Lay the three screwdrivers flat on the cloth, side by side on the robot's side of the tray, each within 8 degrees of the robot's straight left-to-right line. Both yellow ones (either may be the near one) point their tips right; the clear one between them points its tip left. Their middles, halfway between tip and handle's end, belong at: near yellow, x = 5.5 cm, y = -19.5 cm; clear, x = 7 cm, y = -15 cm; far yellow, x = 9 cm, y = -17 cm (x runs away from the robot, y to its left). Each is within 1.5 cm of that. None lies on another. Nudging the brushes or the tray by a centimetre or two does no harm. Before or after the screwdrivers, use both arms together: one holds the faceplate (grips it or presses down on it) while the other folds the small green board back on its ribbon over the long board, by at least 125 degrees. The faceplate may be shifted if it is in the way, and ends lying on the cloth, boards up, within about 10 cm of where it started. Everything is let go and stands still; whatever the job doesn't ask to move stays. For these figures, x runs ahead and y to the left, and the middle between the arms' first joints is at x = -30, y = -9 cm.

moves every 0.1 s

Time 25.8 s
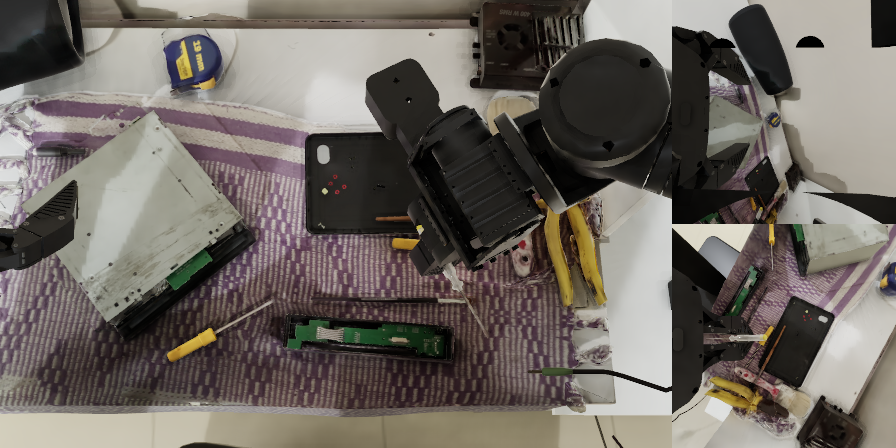C573 R530684301500600501588499547011e596595269 L433660321534558574591498459108e413645195

R503502488499517500490
R500500497500528500490
R501501497499539500490
R499501496499545501490
R499502496500549501490
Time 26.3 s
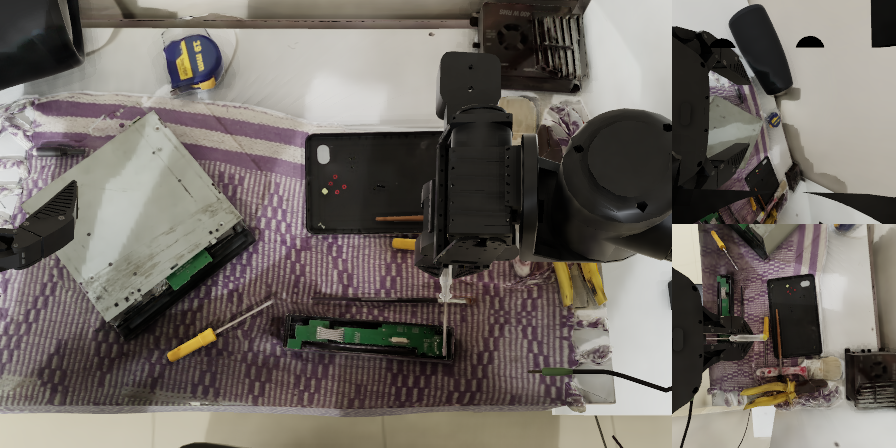C573 R531684300501600501599499485011e602601263 L433660321534558574591498459108e413645195

R499501495499550501490
R498501494499551501490
R497501495500551501490
R495501494500549501490
R495501495499548502490e479510509
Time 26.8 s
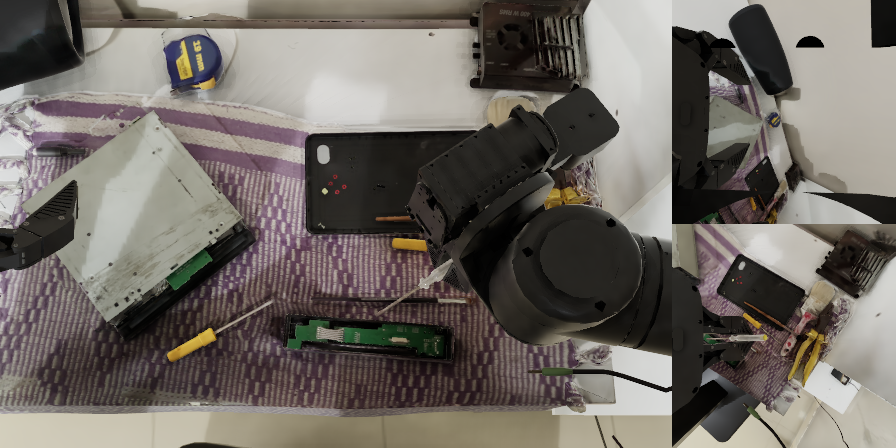C573 R531685300501600500547500412011e598611260 L433660321534558574591498459108e413645195

R495501496499541502490e479502513
R498499499500534500490
R504504503500526499490
R511509507500520500490
R513513507500516500490
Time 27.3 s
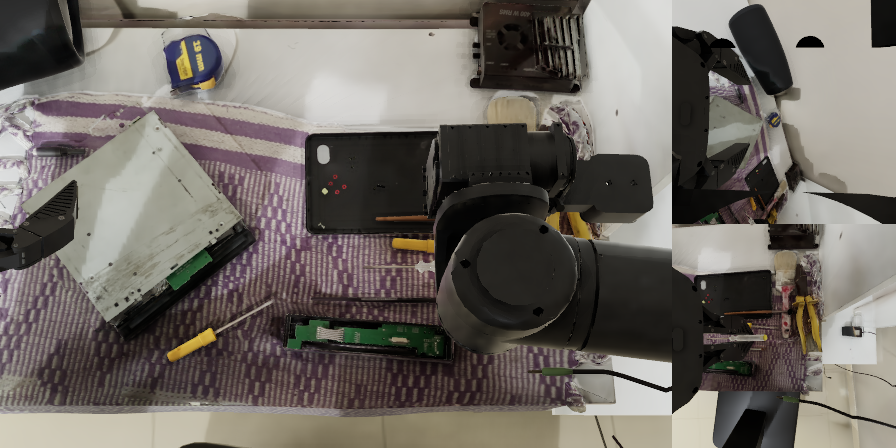C573 R533687301500600500498500400011e591613264 L433660321534558574591498459108e413645195

R510513505500513500490e499501500
R506510503499508500490e499497503
R503506502500503500490
R501506502
R500508499
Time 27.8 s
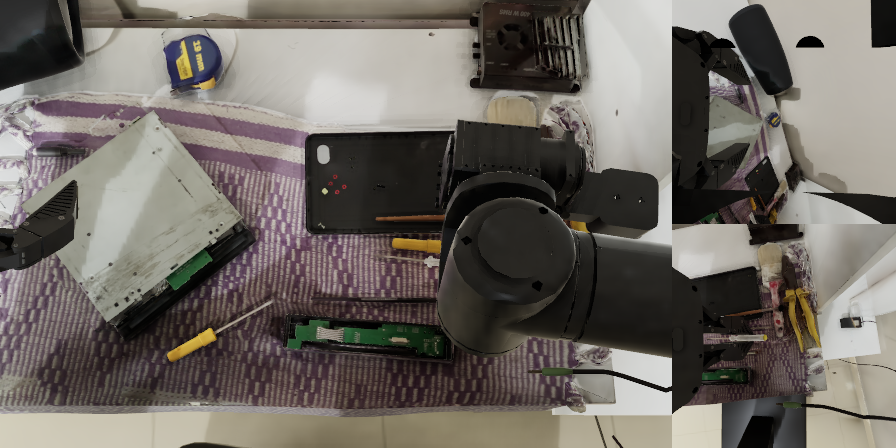C573 R535691302500600500488500401011e591614263 L433660321534558574591498459108e413645195

R501508500
R500508500
R500508500e499501500
R500505500e499499501
R500501500500500500514
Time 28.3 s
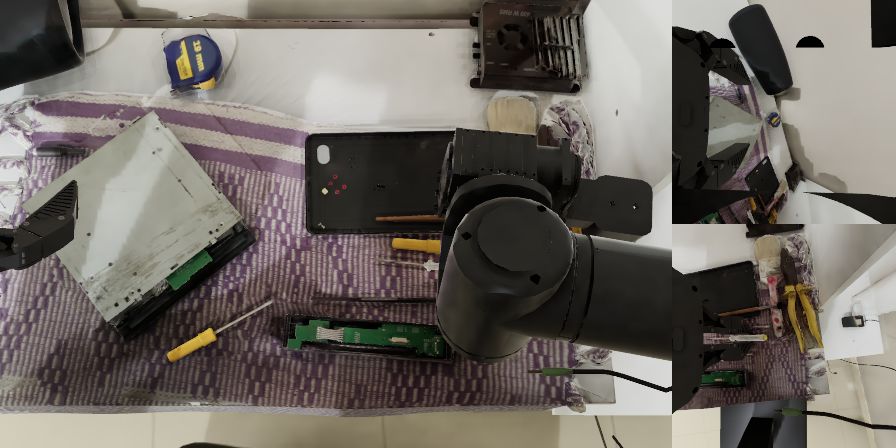C573 R535695302500600500488500401012e591615263 L433660321534558574591498459108e413645195

R500500501500500500509
R500500500500500500507
hold
hold
hold
R500493500
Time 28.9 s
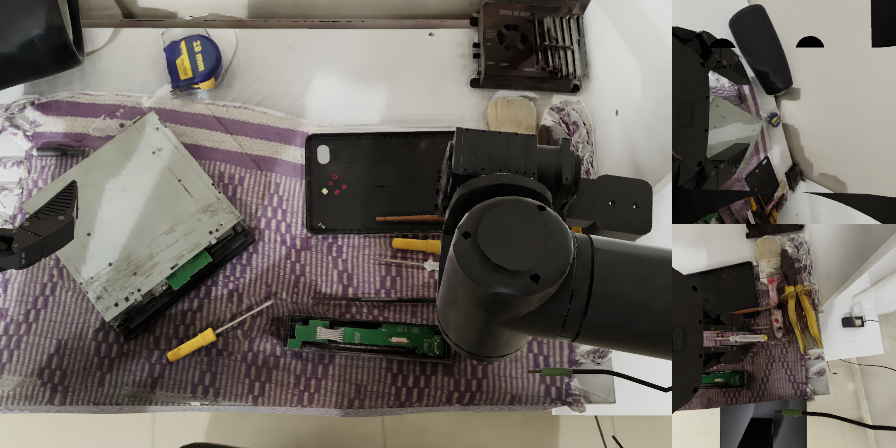C573 R535694302500600500488500401019e591614263 L433660321534558574591498459108e413645195

R500485500
R488480498500496501500
R475480495500492503500
R475485494500492503500
R474488494499492502500
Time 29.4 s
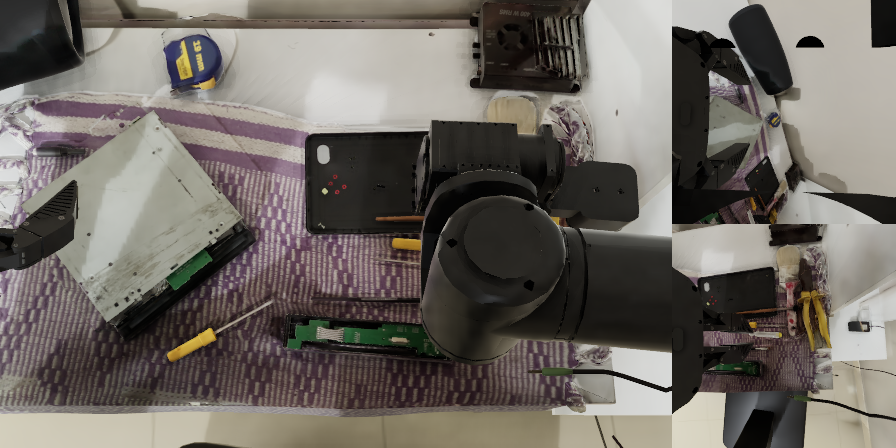C573 R527686300497600499497499400019e588611266 L433660321534558574591498459108e413645195

R470489492499490503500
R465488492500489504500
R479492495500493502500
R477496495500493502500
R470499493499491503500
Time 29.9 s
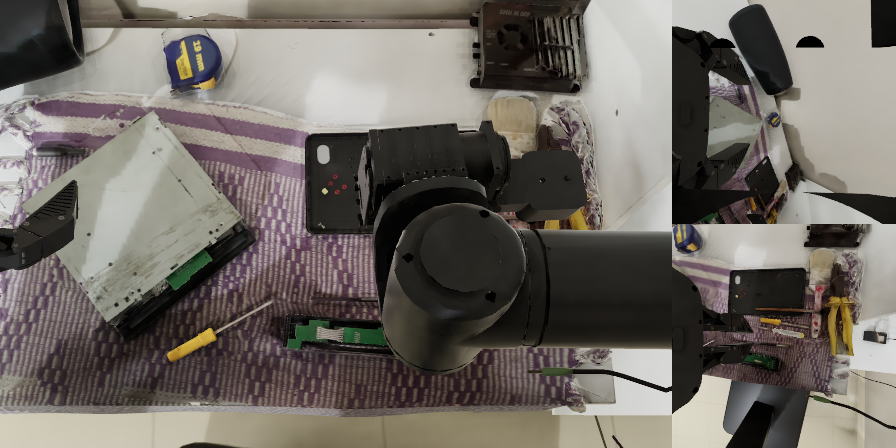C573 R514683297492600498512498401019e582610269 L433660321534558574591498459108e413645195

R463499490499489504500
R477500494499494502500
R477501494499494502500
R471502492499492503500
R463502489499490503500
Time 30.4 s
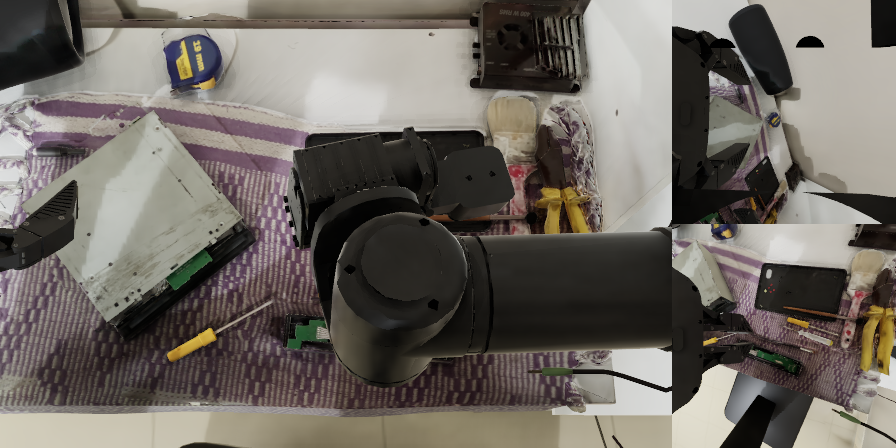C573 R499683293488599495527498404019e574612271 L433660321534558574591498459108e413645195

R477502493499494502500
R477502494499494502500
R472502493499492503500
R467501491500491503500
R477502493500494502500
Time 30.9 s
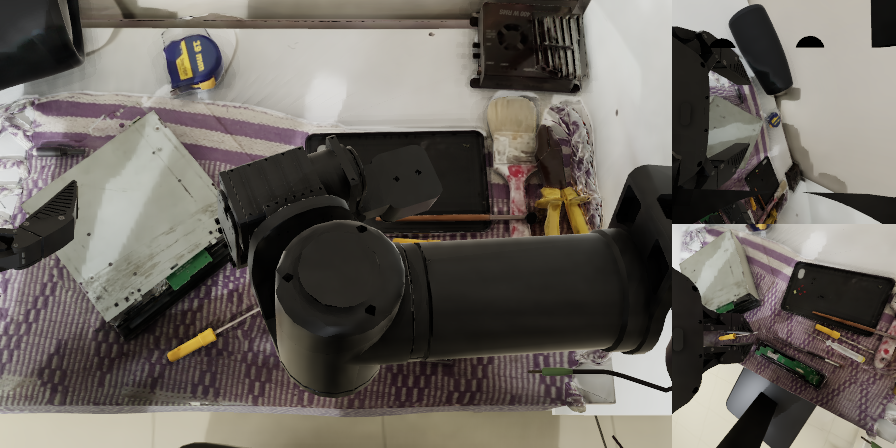C573 R486683289485599493540499408019e566613272 L433660321534558574591498459108e413645195

R482502494499495502500
R484502495499495501500
R485501496499496501500
R487501497500497501500
R490501498500498501500
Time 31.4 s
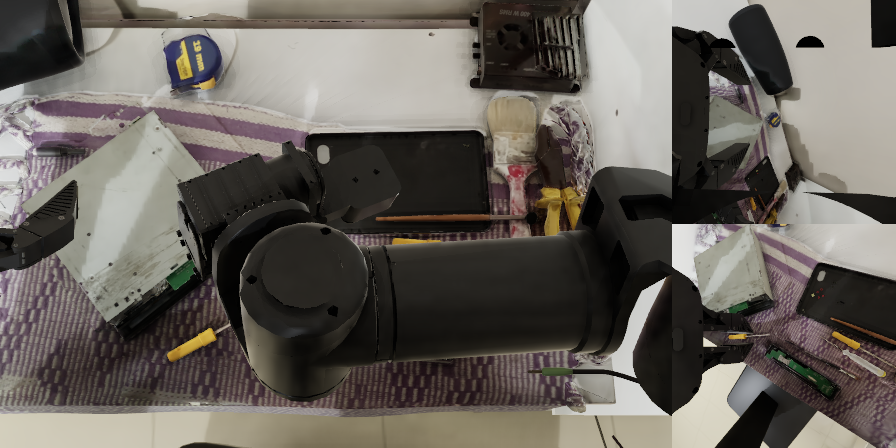C573 R478683287483598491546499411019e561614272 L433660321534558574591498459108e413645195

R492501497500498501500
R493501498499498501500
R493501498499498501500
R492501498500498501500
R494501498
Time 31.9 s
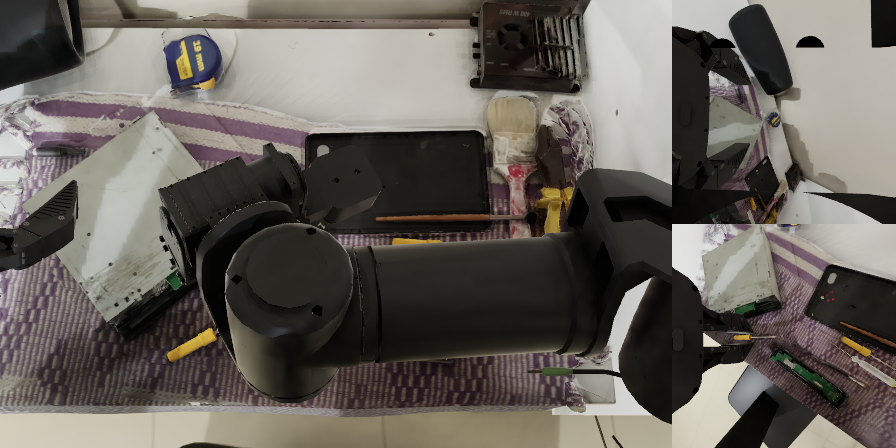C573 R475684286482598490549500413019e559614271 L433660321534558574591498459108e413645195

R497501498
hold
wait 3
R501510501
R501520502
R502523500
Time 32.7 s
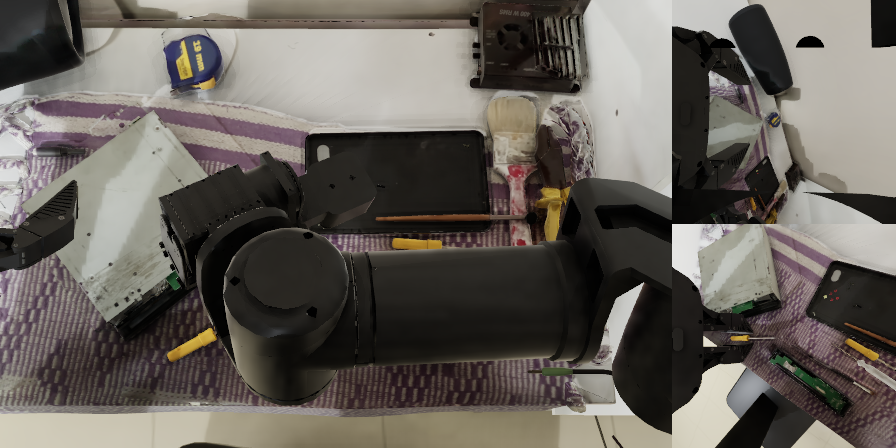C573 R474688287482598490550500413019e558616270 L433660321534558574591498459108e413645195

R503520499
R502516500
R502514500
R501508500499501500481e499509494
R501503499499501500481e499507496
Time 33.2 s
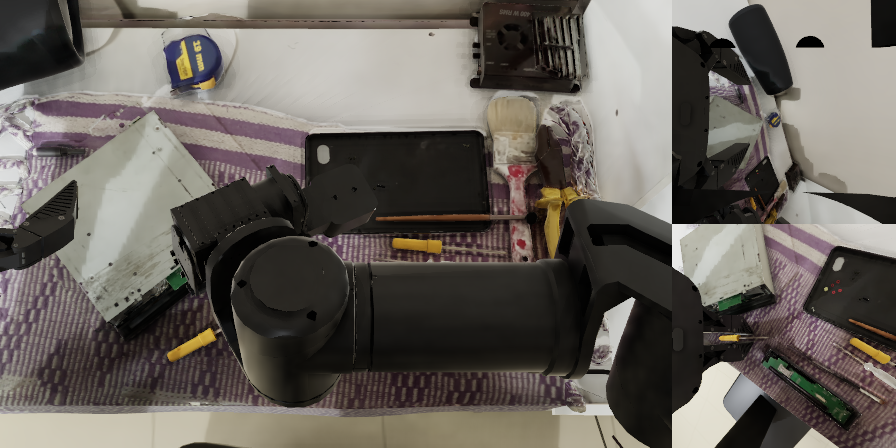C573 R475694287482598490549500413008e558620268 L433660321534558574591498459108e413645195

R500501499499500500487
hold
R500496500
R500492500
R500482501
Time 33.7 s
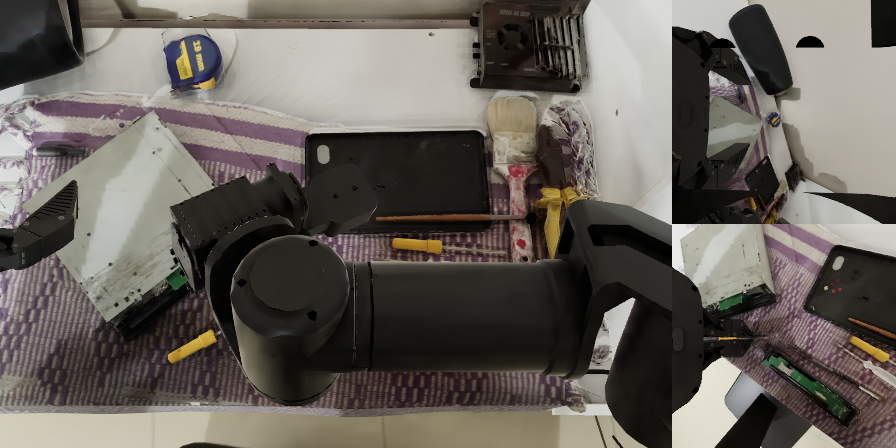C573 R475693286482598489549499413002e558620268 L433660321534558574591498459108e413645195

R499474501
R499481502
R499492502
hold
hold
R515497502500504500499
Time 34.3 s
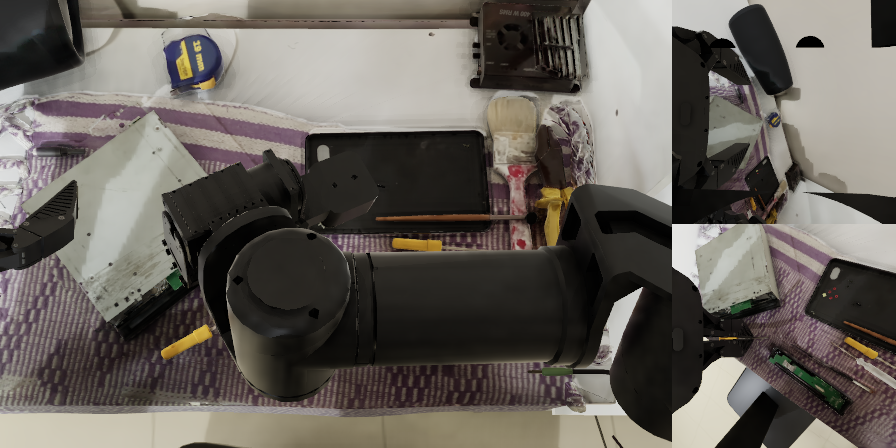C573 R475687286482598489548499413002e559617269 L433660321534558574591498459108e413645195

R530496504500508500499
R526497505501507500499
R525497503500506500499
R530497503500508500499
R538497506500510500499
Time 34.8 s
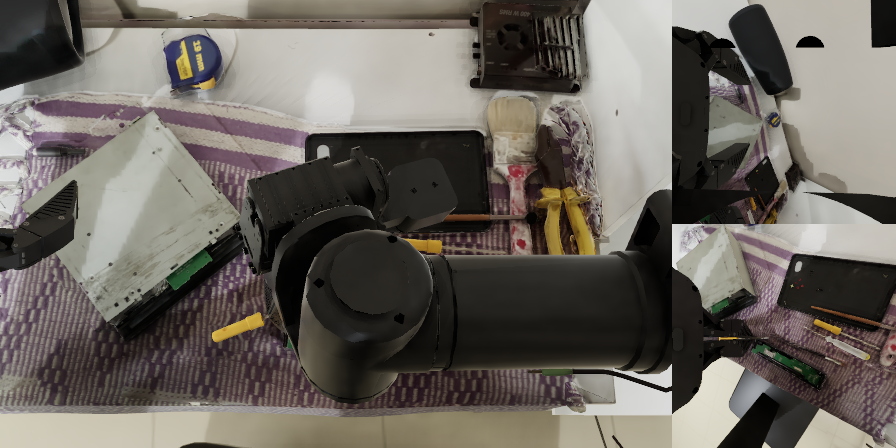C573 R490686289481598492536499407002e571617268 L433660321534558574591498459108e413645195

R523498502500506500499
R523498503500506500499
R529498503500507501499
R538499506500510500499
R524499503500506500499
